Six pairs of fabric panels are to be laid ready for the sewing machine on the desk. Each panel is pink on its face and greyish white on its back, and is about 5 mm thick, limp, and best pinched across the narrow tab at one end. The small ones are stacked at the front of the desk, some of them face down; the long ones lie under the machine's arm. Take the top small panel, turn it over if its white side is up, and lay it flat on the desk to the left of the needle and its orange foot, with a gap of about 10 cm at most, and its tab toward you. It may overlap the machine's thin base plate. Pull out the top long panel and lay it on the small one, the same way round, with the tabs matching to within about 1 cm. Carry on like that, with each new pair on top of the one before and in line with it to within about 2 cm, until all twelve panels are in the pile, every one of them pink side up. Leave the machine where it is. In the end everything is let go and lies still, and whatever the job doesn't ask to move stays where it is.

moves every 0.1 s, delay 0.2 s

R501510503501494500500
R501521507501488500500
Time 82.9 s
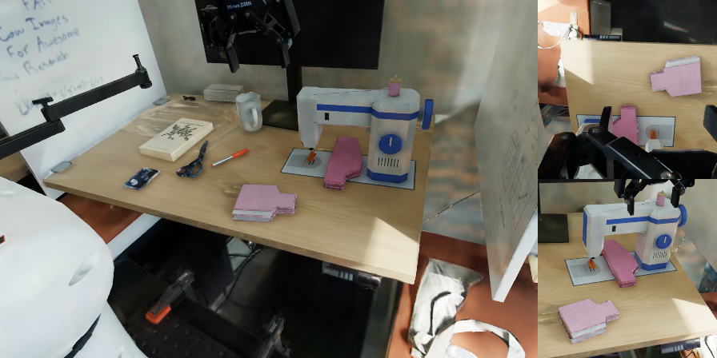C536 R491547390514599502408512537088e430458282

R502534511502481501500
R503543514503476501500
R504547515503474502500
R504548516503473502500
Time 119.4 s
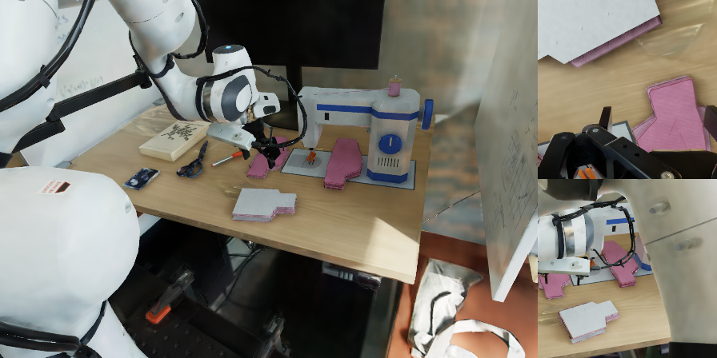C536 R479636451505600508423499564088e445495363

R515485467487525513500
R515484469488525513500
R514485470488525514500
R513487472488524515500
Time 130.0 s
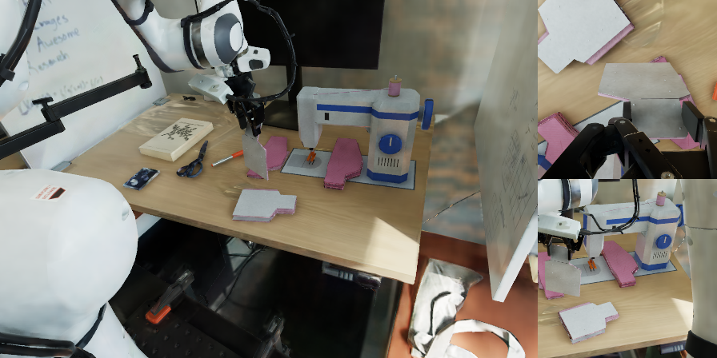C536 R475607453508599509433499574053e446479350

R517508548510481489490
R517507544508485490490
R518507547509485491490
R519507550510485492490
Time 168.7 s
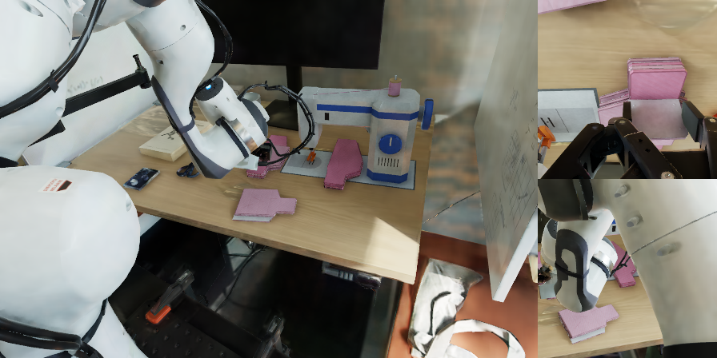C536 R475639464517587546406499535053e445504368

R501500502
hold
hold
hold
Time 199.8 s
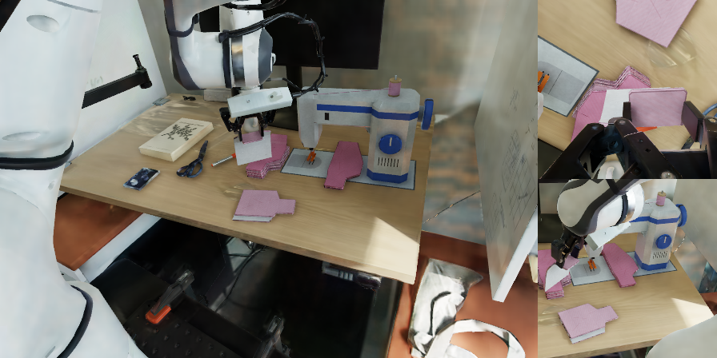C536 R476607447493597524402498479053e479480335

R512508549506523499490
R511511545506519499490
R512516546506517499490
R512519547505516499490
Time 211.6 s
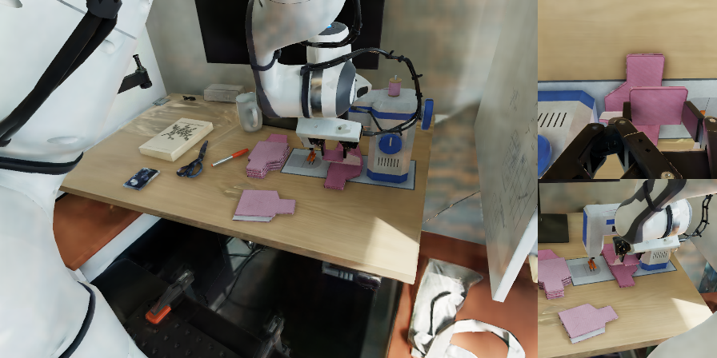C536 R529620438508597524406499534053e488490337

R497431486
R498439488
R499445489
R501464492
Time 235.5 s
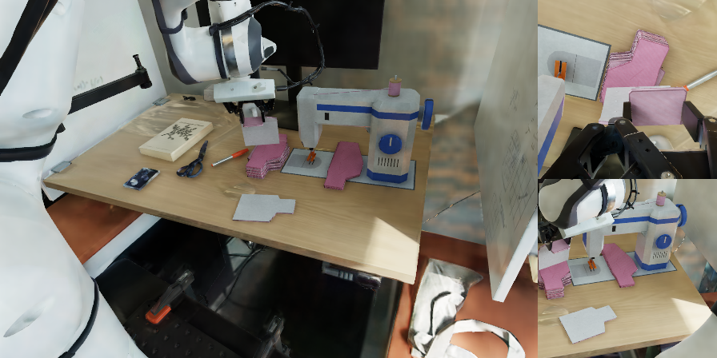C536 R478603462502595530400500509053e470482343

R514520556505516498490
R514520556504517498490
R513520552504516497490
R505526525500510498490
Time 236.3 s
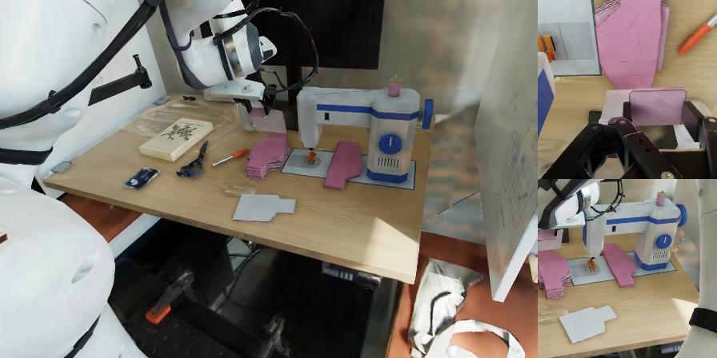C536 R480610480510593534406498534052e466493357

R491544464493500500490
R494534473495500499490
R494536477496499499490
R495537480496499499490
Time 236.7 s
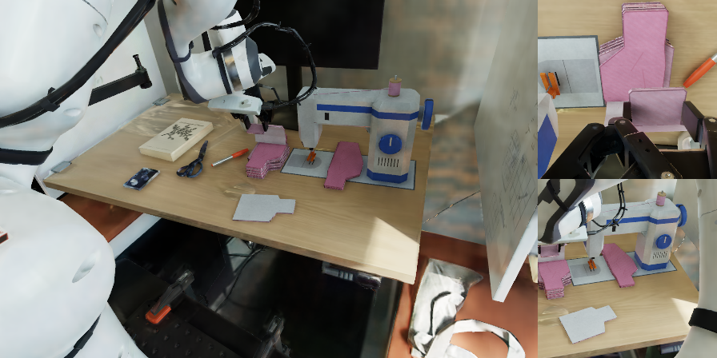C536 R477619471509596527407498536052e466493357

R495539481496499500490
R495538483497499500490
R497531488
R498528491
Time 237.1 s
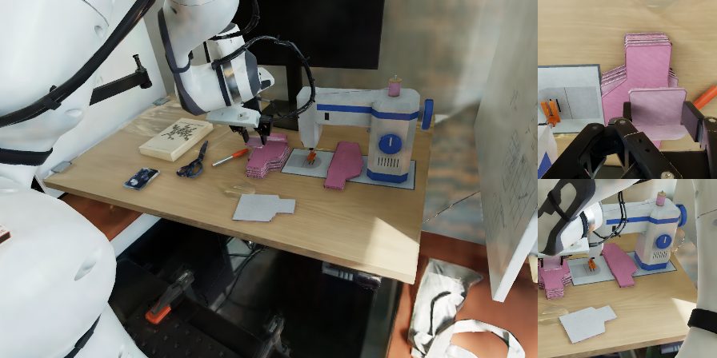C536 R475626465508597523407499536052e466494358

R499525493
R499524494499499498490
R499523494
R499522494
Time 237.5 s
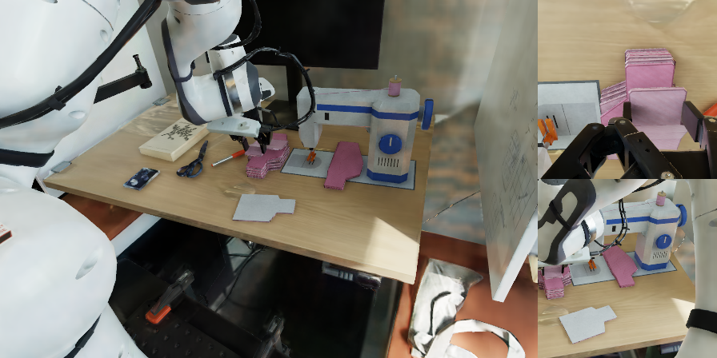C536 R475631463507597522407499536052e466496359

R499522495
R499522495
R499521495
R500518496
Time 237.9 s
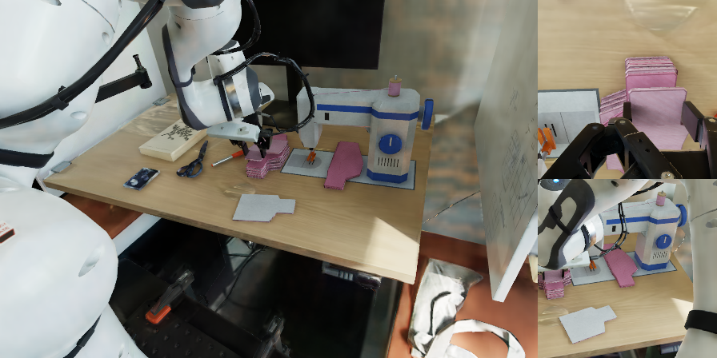C536 R474634462507597521407499536052e465497360

R500515496
R501513497
R501512497
R501512497
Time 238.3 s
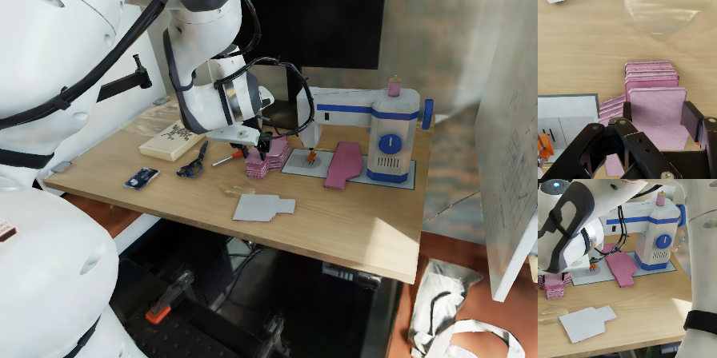C536 R474635462507597521407499536052e465498360

R501512497
R500511497
R499508498
R499504500
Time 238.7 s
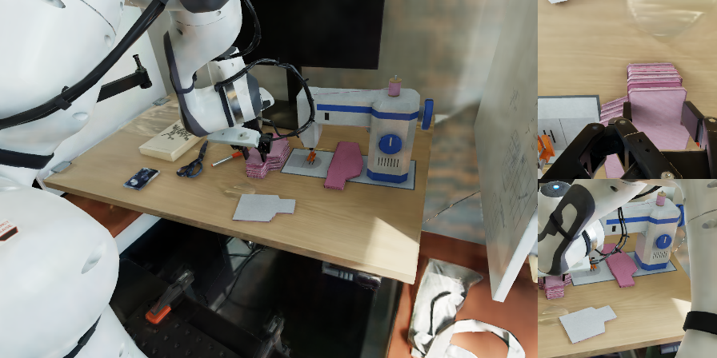C536 R474637461508597522406500535052e465499361

hold
hold
hold
R500499500500500501536
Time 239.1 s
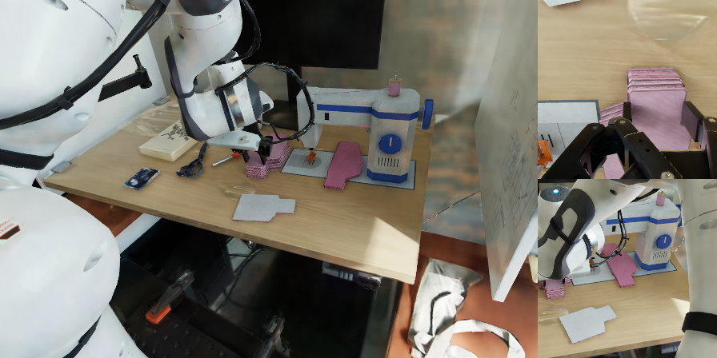C536 R474638461509597522406500535052e465500361

R500499500500500501536
R500498500500500501536
R500497500500500501526
R503483492500500501516
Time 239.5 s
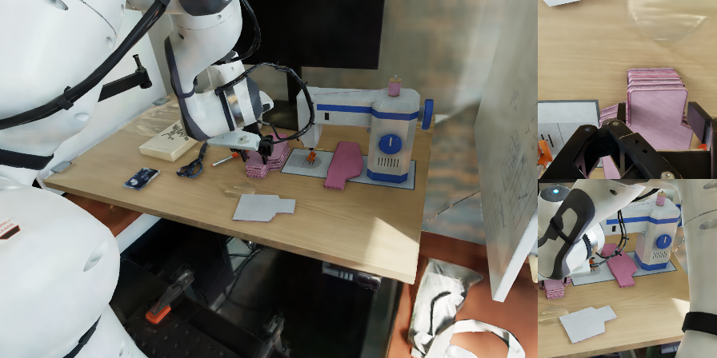C536 R474638461509597522406500535072e465499361

R505469484500500500507
R518468476
R528472469
R536479464
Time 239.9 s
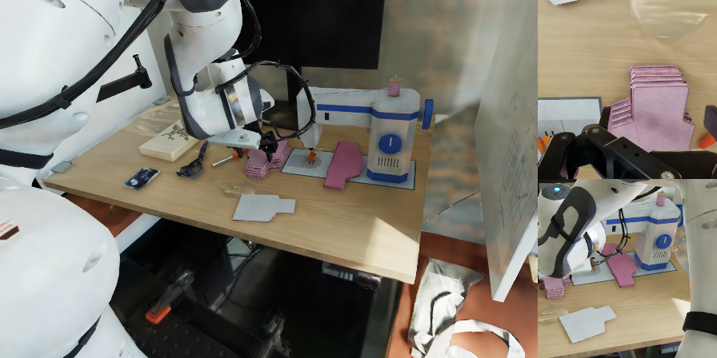C536 R476635460509597522407501536088e466497359

R528486470
R528491472500498502500
R528494474501497502500
R532495474501497501500
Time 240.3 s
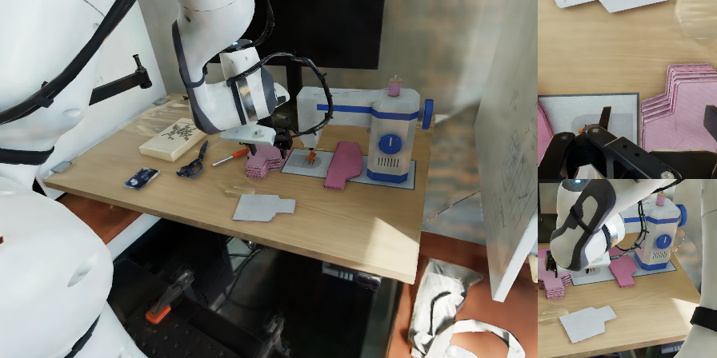C536 R488631453511597522407502537088e470493354

R525495478501497501500
R527497480
R530499482
R535501483
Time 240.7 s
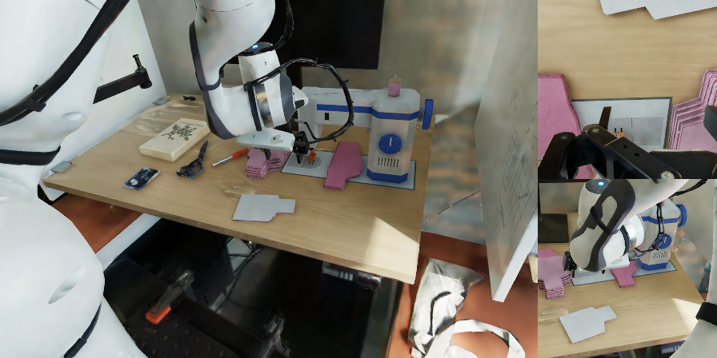C536 R498632447511597523407501537088e475492351

R528501487501498502500
R529506490502498502500
R531511494502498502500
R535516496502498502500
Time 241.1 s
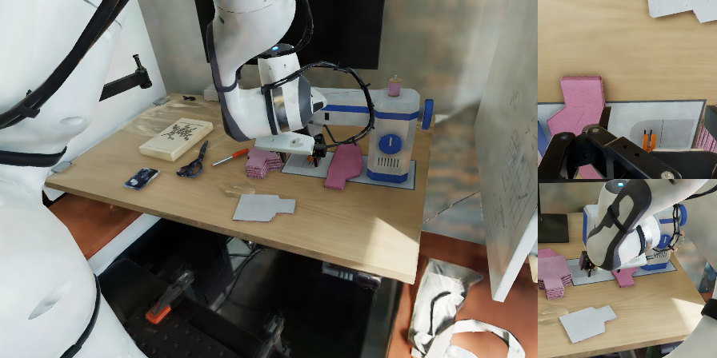C536 R509633442511597523407502537088e480493348

R529514500502498502500
R530515502502498502500
R529515504502498502500
R528515505503498502500
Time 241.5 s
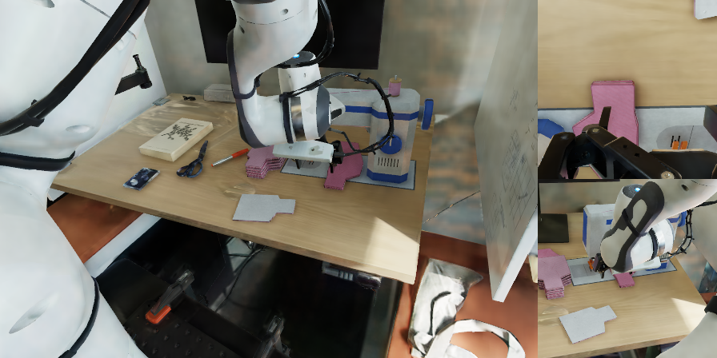C536 R519637439512597523407502537088e485496347

R525514505502498502500
R520511505502498502500
R513511507502498502500
R508511508502498502500
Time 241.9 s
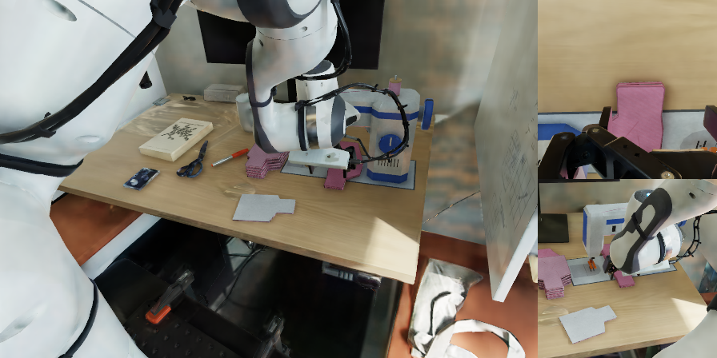C536 R526641438511596524407502537088e489501346

R505510509502498502500
R504510509502498501500
R504509508
R504509508
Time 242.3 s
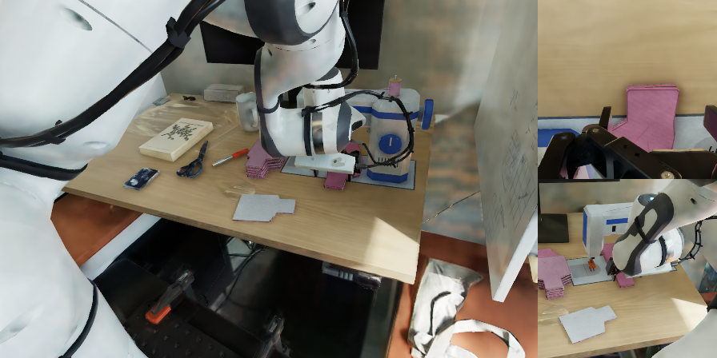C536 R529644439511596524407501537088e491504347

R505509507
R505507506
R505504506
R504502505
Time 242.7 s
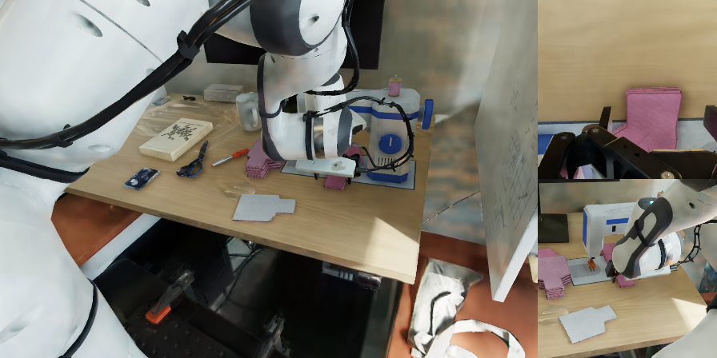C536 R529647439511596525407501537088e492507347

R504500505
R503499504
R503499504
R502500503
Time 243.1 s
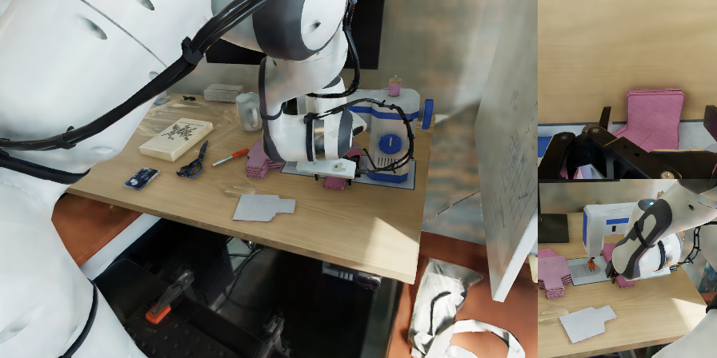C536 R529647440511596525407501536088e492508348

R501500502
hold
hold
hold
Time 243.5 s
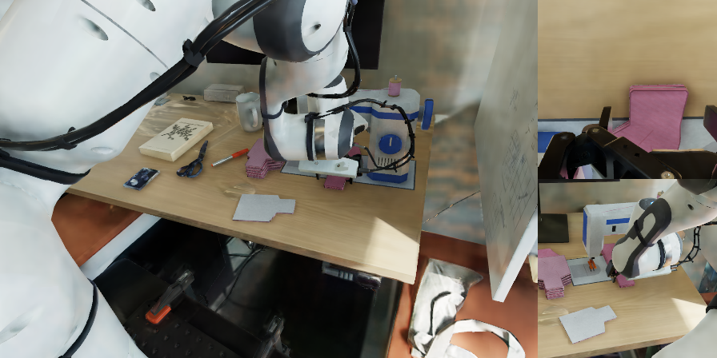C536 R530647441510596526406501535088e492508348

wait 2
R499500501500500501494
R499500500500500501494
R500500500500500501487
R501501498500500500492
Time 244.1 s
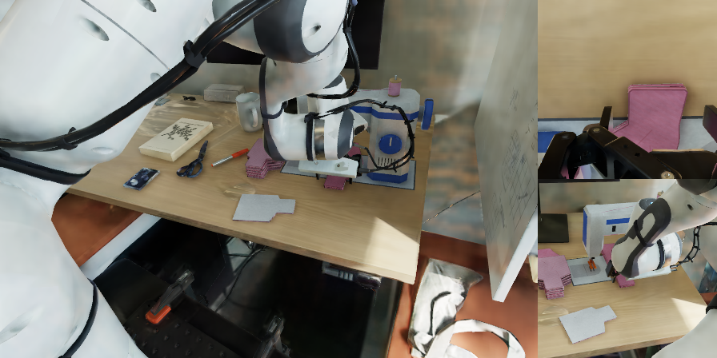C536 R530647441510596526406500535082e492508348

R501501498499500500488
R501501498499500500494
R500500499499500500462
R500500499499500500467
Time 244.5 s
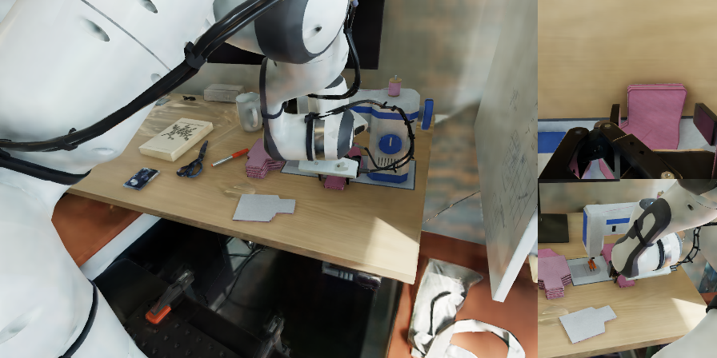C536 R530647441510596526406500535068e492508348

R500500499499500500469
R500500499499500500480
R499500498499500500483
R499500498499500500483
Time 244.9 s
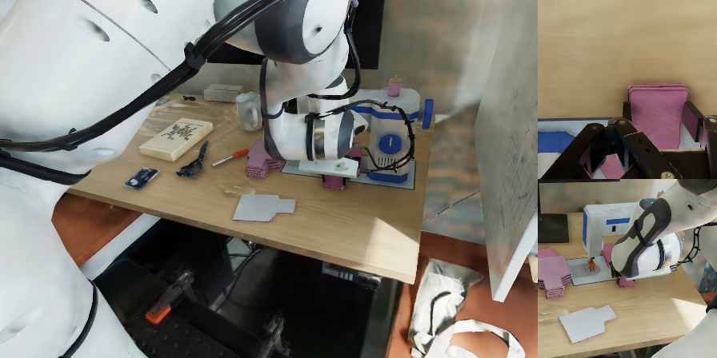C536 R530647441510596526406500535053e492508348

R499500498499500500483
hold
R499494497
R499488497
R498473495
R498458493
R497440490
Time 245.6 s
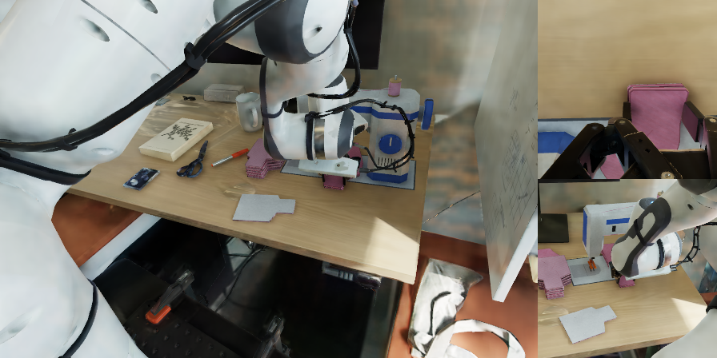C536 R530646441510596526406500535053e492506347

R495427486
R493420482
R491418480
R490419478
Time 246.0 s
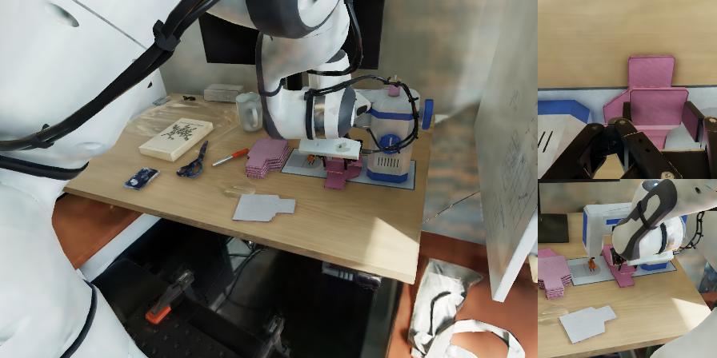C536 R531632442510596527406500535053e491499343

R489421477
R489423477
R490425478
R491434479
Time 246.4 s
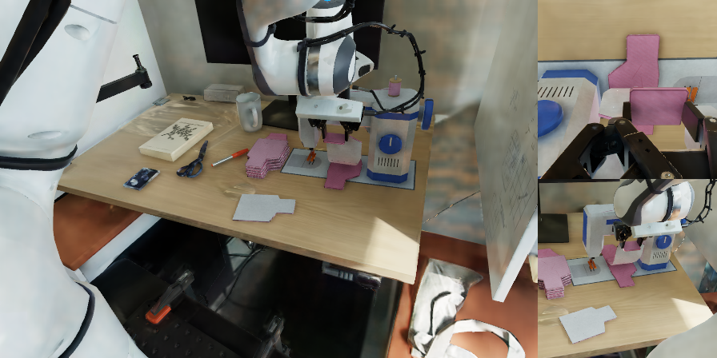C536 R530609441509596526406499535053e485485334

R493442480
R494463483
R495480486
R496493488
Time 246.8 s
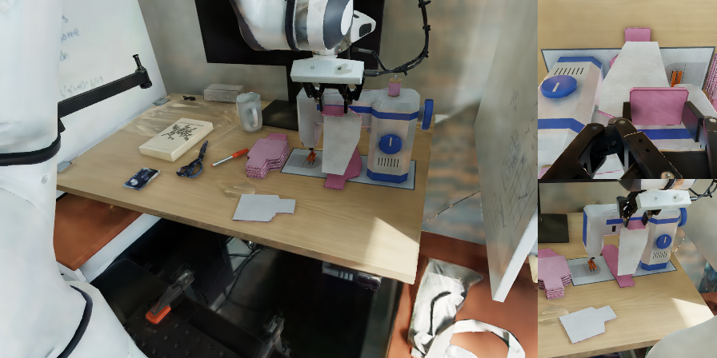C536 R529589438509596526406500535053e478475327

R497499490
R498499492
R499497494
R500495497
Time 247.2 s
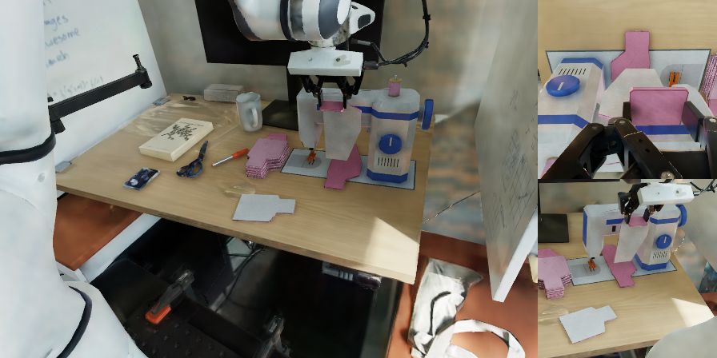C536 R528587436509596525406500535053e475472325

R500496499
R500497501
hold
R501501502
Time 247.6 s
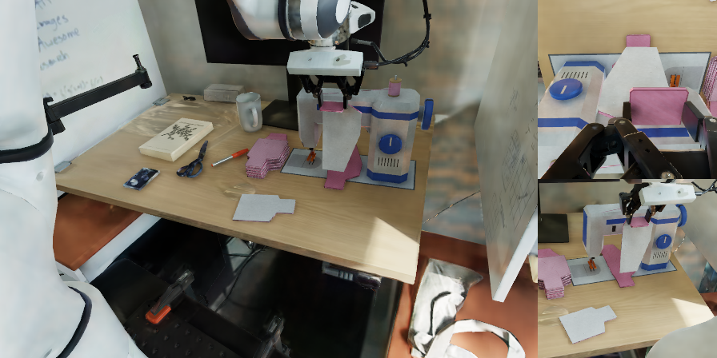C536 R528586434510596524406500535053e474471324

R501501503
R501502502
R501501502
R501501502
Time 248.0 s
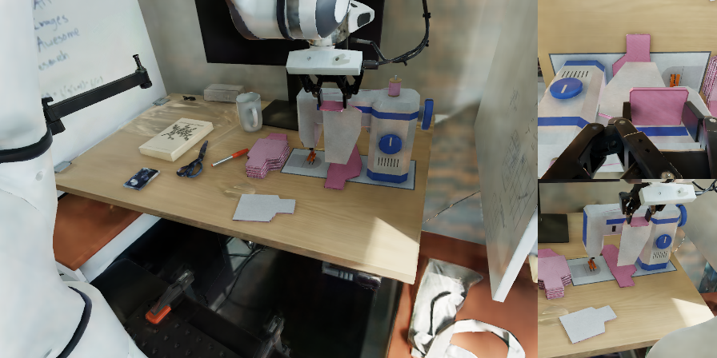C536 R527585434510596525406501535053e474471324

R501501502
R501502501
R501502501
R501502501
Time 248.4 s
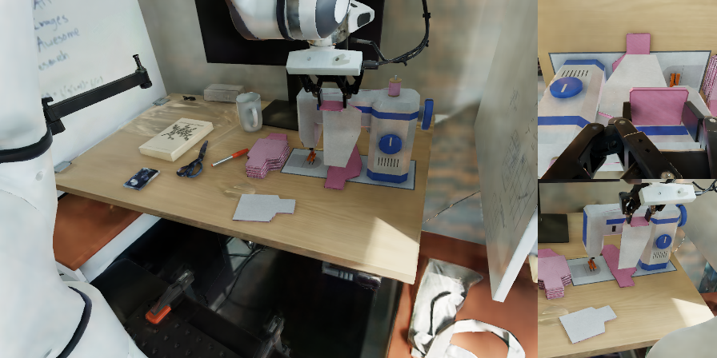C536 R528585435510596525406501535053e474471324

R501502501
R501501501
hold
hold
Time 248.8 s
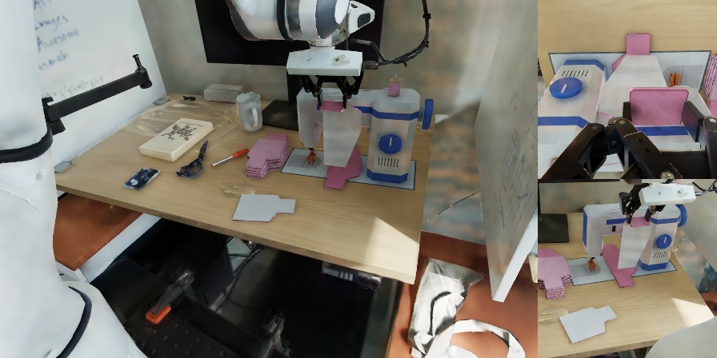C536 R528586435510596525406500535053e474471324

hold
hold
hold
hold
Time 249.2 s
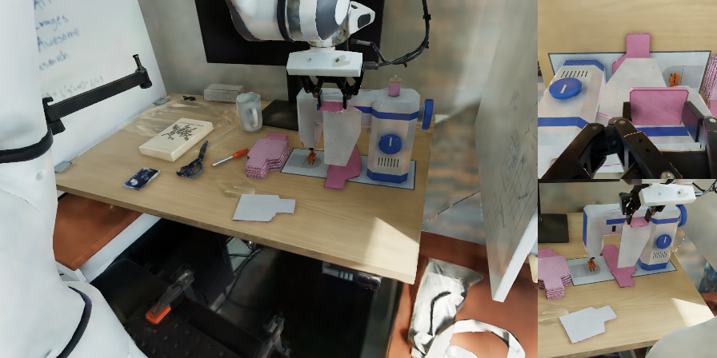C536 R528586435510596525406500535053e474471324

hold
hold
hold
hold
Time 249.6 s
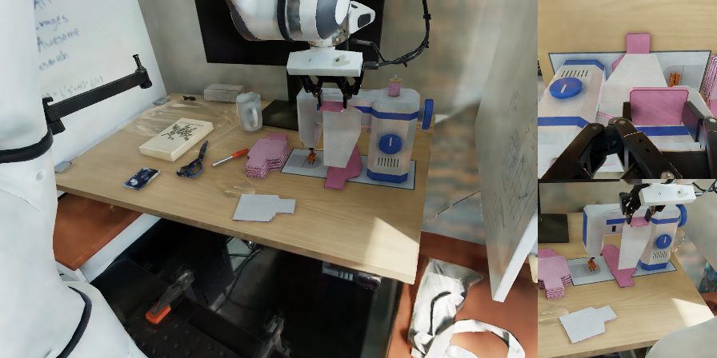C536 R528586435510596525406500535053e474471324

hold
hold
hold
hold
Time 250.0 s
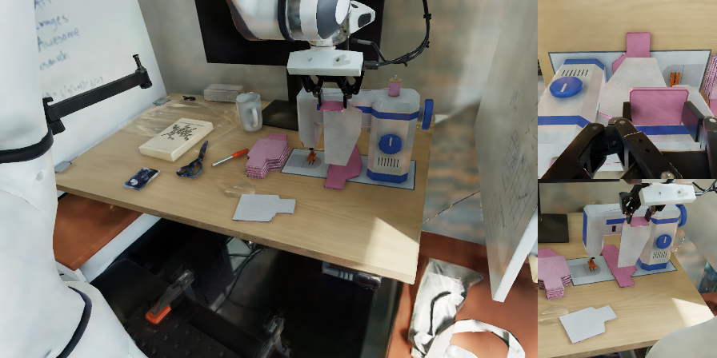C536 R528586435510596526406500535053e474471324

hold
hold
hold
R485500505
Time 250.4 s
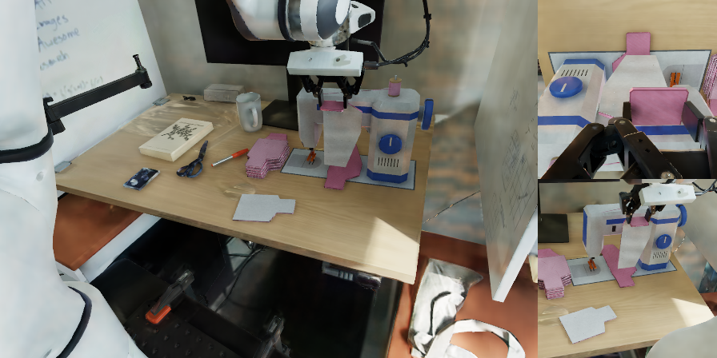C536 R528586435510596526406500535053e474471324

R471500510501500500490
R467500511
R459500512
R456499511502502499490
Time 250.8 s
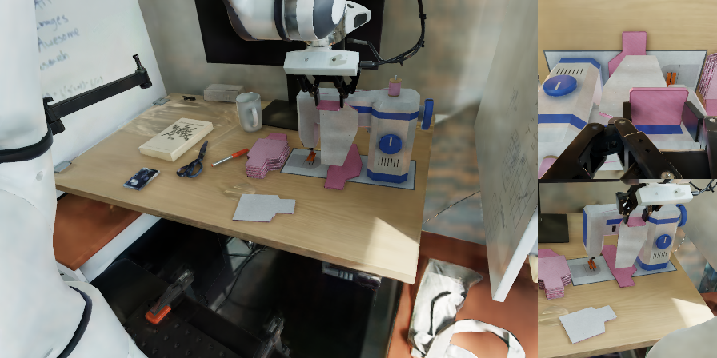C536 R523586438509596526406500533053e473471325

R453497510502503498490
R462496505502503498490
R462495503501503497490
R462495503501503497490
